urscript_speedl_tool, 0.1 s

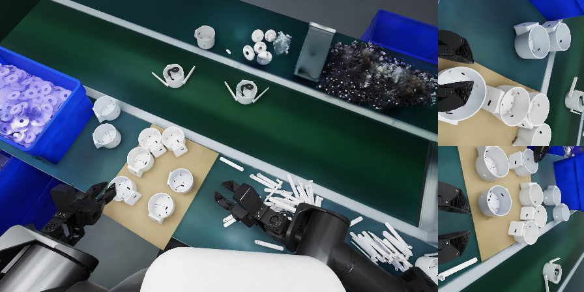R 5 744 107, -57 67 48, 65 0 76, 26. L -393 821 132, 13 70 71, 99 -5 -13, 26. Camera 897, 0 95 32, 100 0 0

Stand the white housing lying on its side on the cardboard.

speedl(in_tool([0.000, 0.000, 0.000, 0.00, 0.00, 0.00]), a=5) # right
rq_move(183) # right
speedl(in_tool([0.079, -0.033, -0.153, 0.00, 0.00, 0.00]), a=5) # left
rq_move(183) # left
